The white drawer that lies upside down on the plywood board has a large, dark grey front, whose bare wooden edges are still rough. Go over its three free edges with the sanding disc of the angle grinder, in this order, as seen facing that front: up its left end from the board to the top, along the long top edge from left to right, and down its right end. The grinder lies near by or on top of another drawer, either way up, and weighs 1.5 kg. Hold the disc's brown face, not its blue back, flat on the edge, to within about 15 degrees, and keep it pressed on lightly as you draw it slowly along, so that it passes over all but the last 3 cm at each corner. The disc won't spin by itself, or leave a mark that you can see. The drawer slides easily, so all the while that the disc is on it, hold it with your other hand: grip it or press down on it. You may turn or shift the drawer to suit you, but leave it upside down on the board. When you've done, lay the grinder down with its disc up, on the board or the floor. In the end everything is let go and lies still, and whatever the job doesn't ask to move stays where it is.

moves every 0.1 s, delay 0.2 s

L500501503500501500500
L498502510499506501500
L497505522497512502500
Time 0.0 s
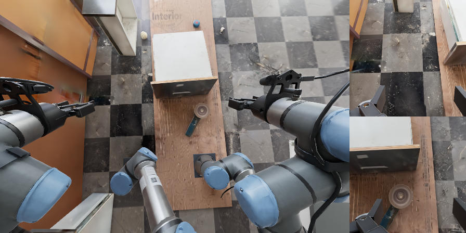C582 R569610284499589545600498506087 L417605276497586551600501503087

L496509536495518503500
L499516548494523503500
L502525559494528504500
L508534568494532504500
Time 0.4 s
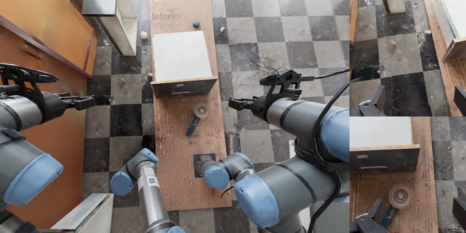C582 R569610284499589545600498506087 L416607285503588547599504487087

L515545575493535505500
L525556579493537505500
L535566579494538505500
L545575576494538504500
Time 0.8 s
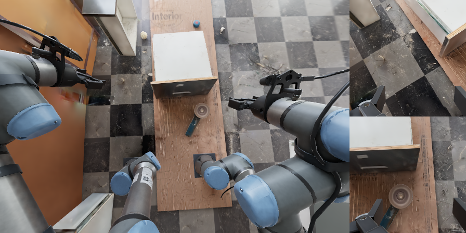C582 R569610284499589545600498506087 L420620311515592535585506448087

L553582570494537503500
L558586561495535503500
L559585549496532502500
L557579538496528502500
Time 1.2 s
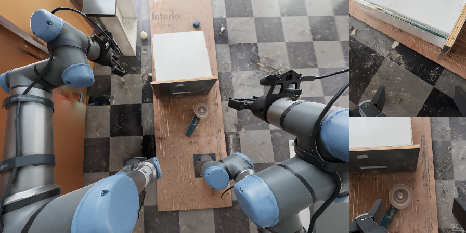C582 R569610284499589545600498506087 L437648338524595518551504414087

L550568527497524501500
L539553518498518501500
L524533510499511501500
L511515505499504501500
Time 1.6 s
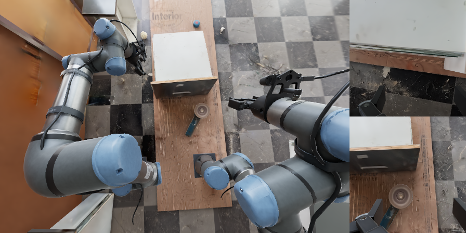C582 R569610284499589545600498506087 L456676351526596505518501402087

L502504501
hold
hold
hold
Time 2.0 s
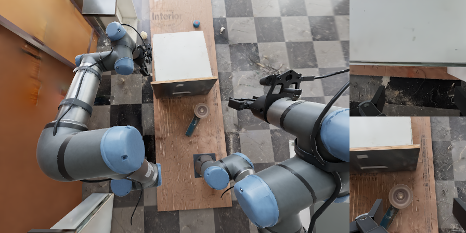C582 R569610284499589545600498506087 L461681353525597503512500401087

L501506500
L503512500
L505517501
L505518501
L505518500
L504513500
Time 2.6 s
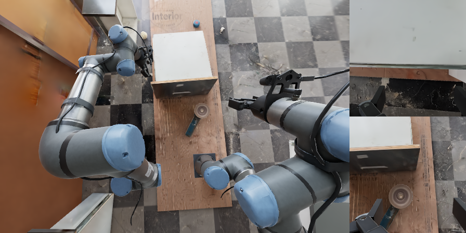C582 R569610284499589545600498506087 L462685353525597503512500401087

L506512500
L508512501
L511515501
L509512501
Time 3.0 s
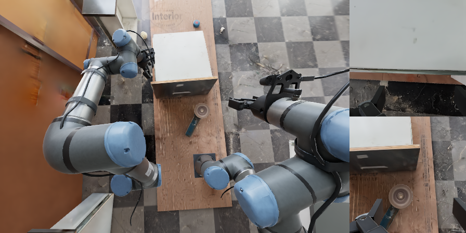C582 R569610284499589545600498506087 L463690353525597503512500401087

L510510501
L513508501
L514506499
L515503497
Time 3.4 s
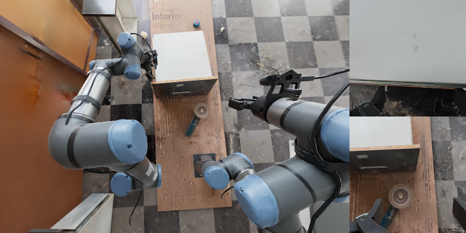C582 R569610284499589545600498506087 L466694354525597503512500401087

L519504497500499499500
L514502495
L520502495500498499500
L512500495
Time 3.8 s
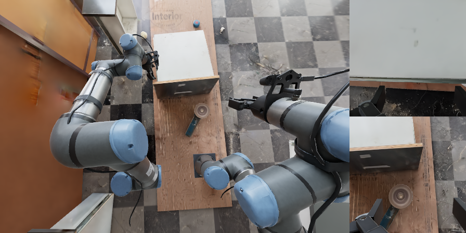C582 R569610284499589545600498506087 L469696353525597503513500401087

L511499495500498500500
L512498495
L512498496
L511498496501499499500
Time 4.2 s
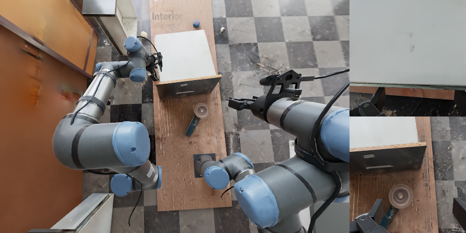C582 R569610284499589545600498506087 L473696351525597503515499401087

L511498496
L512498496500498499500
L512498496
L512499496500498500500
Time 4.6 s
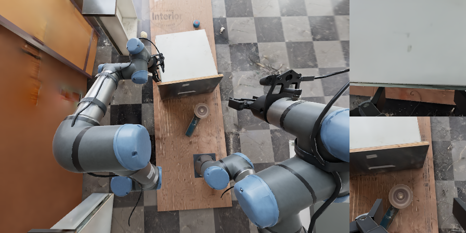C582 R569610284499589545600498506087 L476696350525597504517500401087

L511499496
L512498496
L511498496500499499500
L512498496
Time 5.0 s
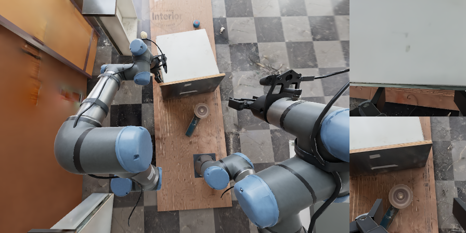C582 R569610284499589545600498506087 L479696349525597504519500402087

L512498496501498499500
L512498496
L512498496
L511498497500499500500
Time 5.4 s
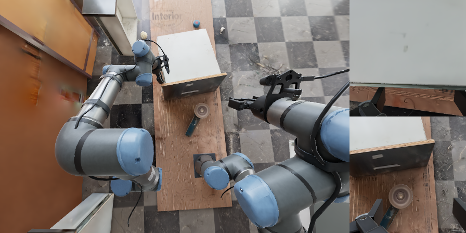C582 R569610284499589545600498506087 L482696347525597505521500402087

L511498497
L512498496500498500500
L511498496
L512498496
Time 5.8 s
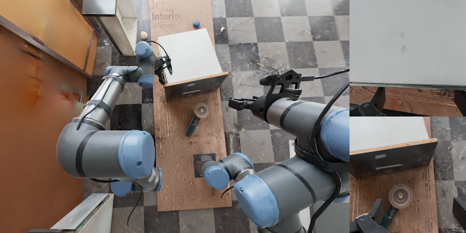C582 R569610284499589545600498506087 L485696346525597505522500402087

L513498496500499499500
L517499495500497499500
L513499496
L512499496
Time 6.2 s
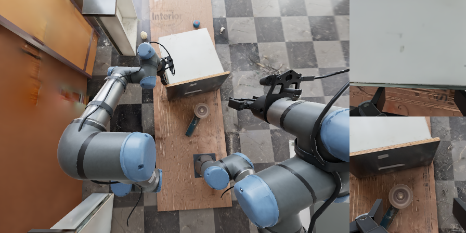C582 R569610284499589545600498506087 L488696345525597506524500403087

L512499496500499500500
L512499496
L507486496
L503474495
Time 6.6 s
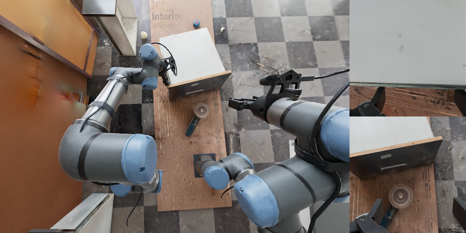C582 R569610284499589545600498506087 L491696344525597506526499403087

L500500500
L500500500500500500500
L498517502
L496499499
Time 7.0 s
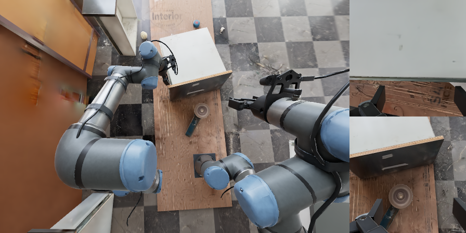C582 R569610284499589545600498506087 L492693343525597506526499404087

hold
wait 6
L497488499
L493475498
L497455500
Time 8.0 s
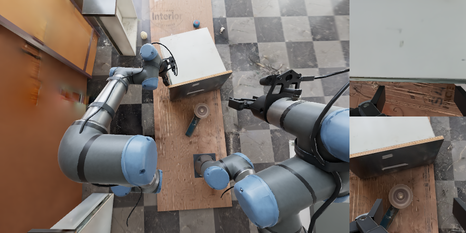C582 R569610284499589545600498506087 L491695343524597506527499404087

L503445502
L505461503
L503484501
hold
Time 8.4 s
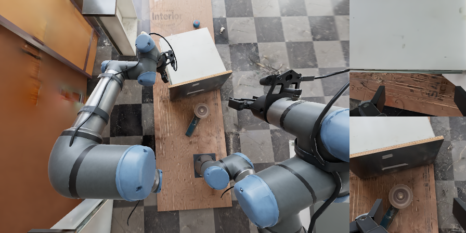C582 R569610284499589545600498506087 L490679343524597506527499404087

hold
L504502505500501498500
L511506517498503491500
L519510532497505483500
L522513543497506476500
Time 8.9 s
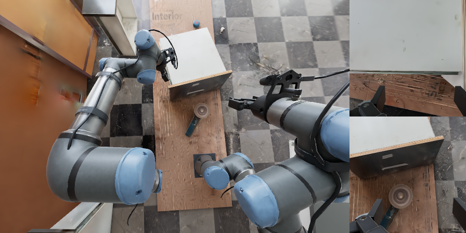C582 R569610284499589545600498506087 L491678344526596505526498403087

L522511546498506474500
L516509542499504477500
L510505529499502484500
L503503514500501493500
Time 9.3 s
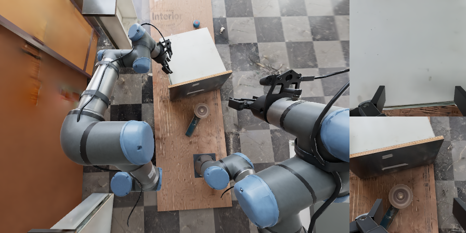C582 R569610284499589545600498506087 L499681359553585500517489402087

L501502504
hold
hold
hold
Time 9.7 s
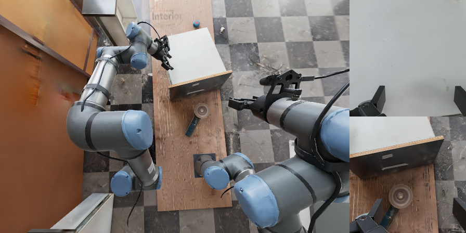C582 R569610284499589545600498506087 L501682364561579499514488402087

L504503505500500496500
L511507516500501487500
L515509526500502480500
L512508525501501481500
L505504514501500490500
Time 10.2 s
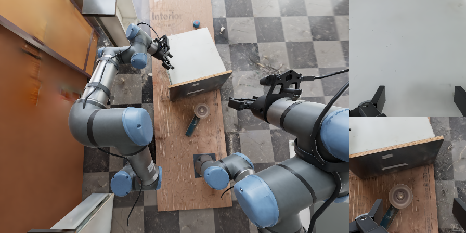C582 R569610284499589545600498506087 L503683368568573499512487402087

L501501504
hold
hold
hold
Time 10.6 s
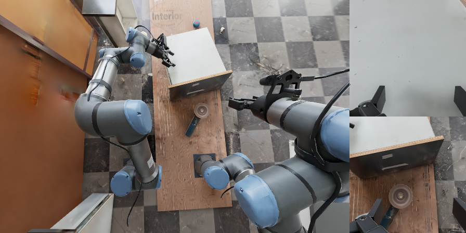C582 R569610284499589545600498506087 L505685373577564499510486401087

L500501500
L500502500
L500503500
L500504500
L500503500
L500503499
L500503499
L500504499
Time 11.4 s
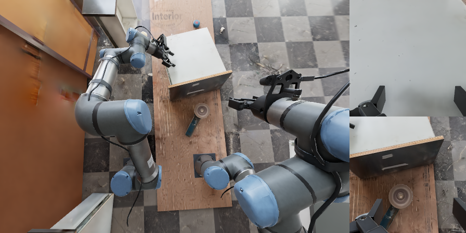C582 R569610284499589545600498506087 L505686373577564499510486401087

L500503500
L500503500
L500503500
L500503500
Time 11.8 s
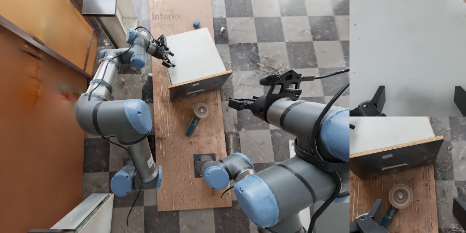C582 R569610284499589545600498506087 L505687372577564499510486401087

L500503500
L500503500
L500502500
L500502499
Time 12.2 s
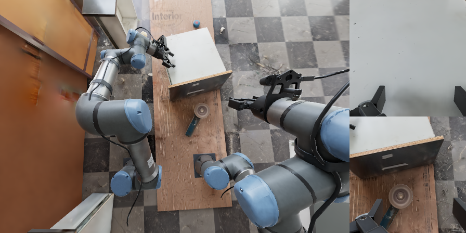C582 R569610284499589545600498506087 L505687373577564499510486401087

L500502499
L500503500
L500503500
L500502500
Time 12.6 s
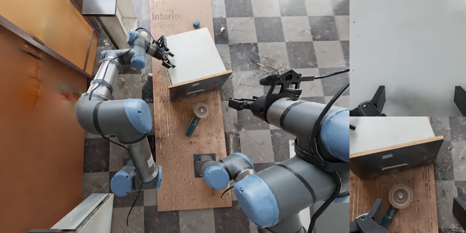C582 R569610284499589545600498506087 L505688372577564499510486401087

L500502500
L500502500
L500503500
L500503500
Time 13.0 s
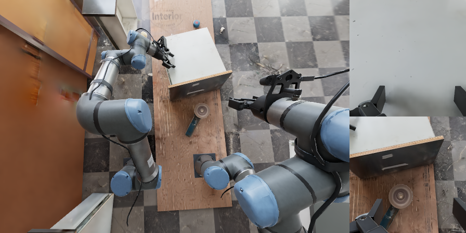C582 R569610284499589545600498506087 L505689373577564499510486401087

L500502499
L500502499
L500500500
hold
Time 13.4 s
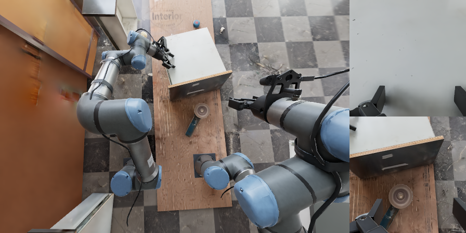C582 R569610284499589545600498506087 L505690373577564499510486401087

L500499500
hold
L500500500
L500501500
hold
L500502500
L500502500
L500502500
L500502499
L500502499
L500502499
L500502499
L500502499
L500502499
L500502499
L500503499
L500504499
L500504499
L500504499
L500504499
L500504499
L500504499
L500504499
L500504499
L500504499
R502502500499500499500 L500503498
R508509499497499495500 L500503498
R517518497494497488500 L500504498
R527527494492495481500 L500504498
R535532491488493475500 L500504498
R542534489485491471500 L500503498
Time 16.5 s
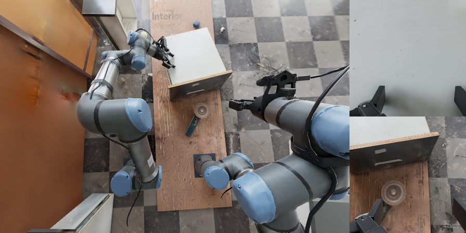C582 R573614283507591541599489508087 L505690373577564499510487401088

R548531488482488466500 L500503498
R552526487480485463500 L500504498
R554518488477482460500 L500504498
R553508492474479458500 L500504498
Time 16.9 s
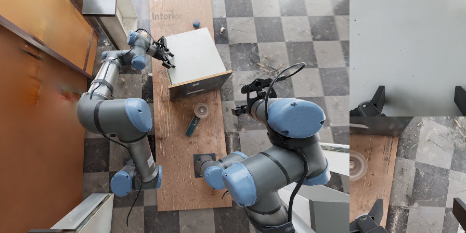C582 R589626279538589526586456525087 L505690373577564499510487401088

R549498498472476456500 L500503498
R542490506470473455500 L500504498
R532484514468472456500 L500504498
R520480523467471456500 L500504498
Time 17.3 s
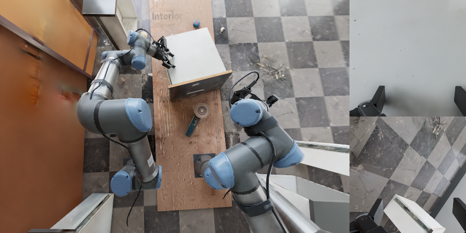C582 R609628277575563517542434563087 L505690373577564499510487401088

R508480530467471458500 L500503498
R496483536467471459500 L500503498
R485488538468472462500 L500504498
R476495539469473464500 L500504498
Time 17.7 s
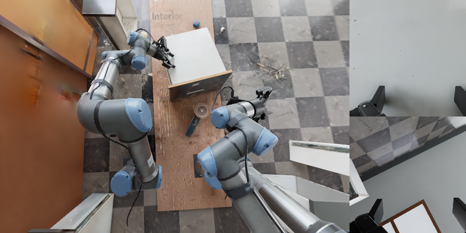C582 R615621285592524530481461590087 L505690373577564499510487401088

R471501537471474468500 L500504498
R469507533474477471500 L500504498
R470510527478480476500 L500503498
R473512521483484481500 L500503498
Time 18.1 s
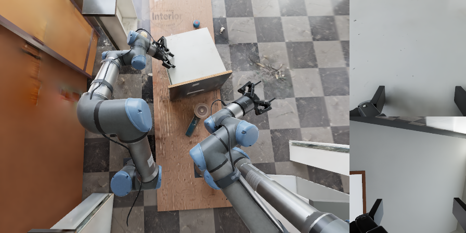C582 R607619299582501557444513582087 L505690373577564499510487401088

R479510515487488486500 L500504498
R487507509492492491500 L500504498
R494504504496497496500 L500504498
R498502501 L500504498
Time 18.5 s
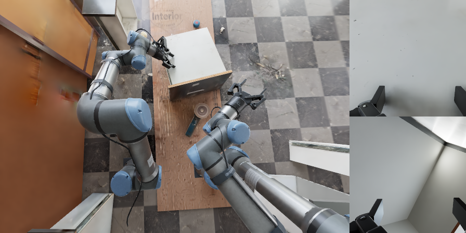C582 R598622307569496572436543564087 L505690373577564499510487401088

L500503498
L500503498
L500504498
L500504498
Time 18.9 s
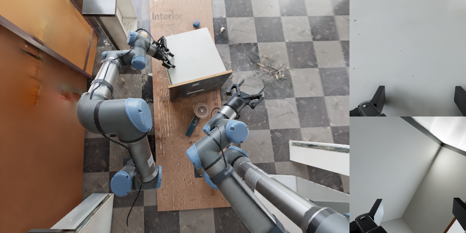C582 R597623307568496573436546562087 L505690373577564499510487401088

L500504498
L500504498
L500503498
R497501502498498498500 L500503498
R488507509492495492500 L500504498
R475516517484489483500 L500504498
R461528524475483474500 L500504498
R449542526468478467500 L500504498
R439559524462473462500 L500504498
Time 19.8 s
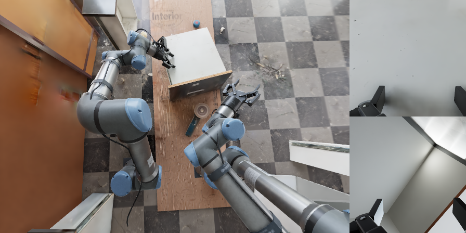C582 R591627311561497579438562549087 L505690373577564499510487401088

R432574516458469458500 L500504498
R431589503455465455500 L500503498
R435599486453462455500 L500503498
R443606467451460456500 L500504498
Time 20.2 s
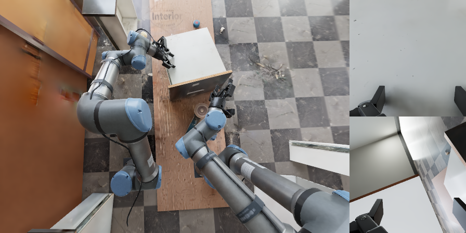C582 R569649319532517593472596492087 L505690373577564499510487401088

R455604448451460459500 L500504498
R467595434452460464500 L500504498
R480582425454463469500 L500504498
R490566421457467474500 L500503498
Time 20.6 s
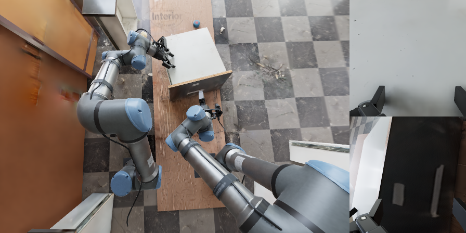C582 R549687306508562578541569440087 L505690373577564499510487401088

R497549424462471479500 L500504498
R501533434468477485500 L500504498
R503521449475483489500 L500504498
R503511468485491494500 L500504498
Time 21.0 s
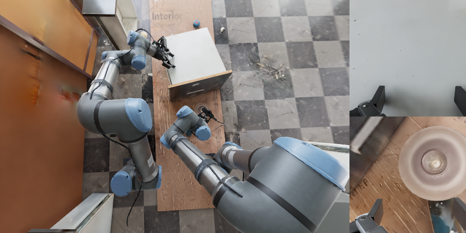C582 R545710278509592539581516444087 L505690373577564499510487401088

R502504486493496497500 L500504498
R501501496 L500504498
L500504498
L500503498
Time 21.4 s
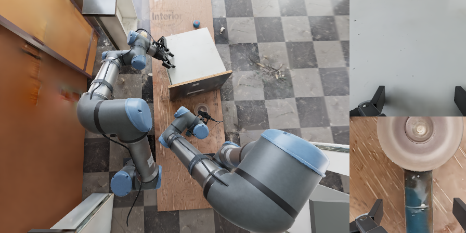C582 R545714267512597523588500452087 L505690373577564499510487401088

L500503498
L500504498
L500504498
L500504498
L500504498
R501508502501500499500 L500504498
R503527508505500496500 L500503498
R507548513508500493500 L500503498
R512559513511500491500 L500504498
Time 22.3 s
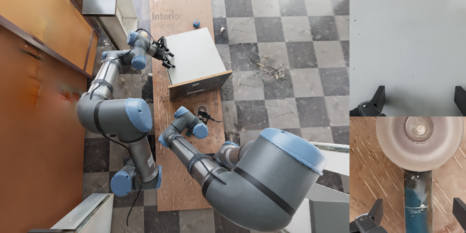C582 R546716268513596524588500452087 L505690373577564499510487401088

R515554510510500492500 L500504498
R512537506508500494500 L500504498
R506517503504500497500 L500503498
R502504501 L500504498
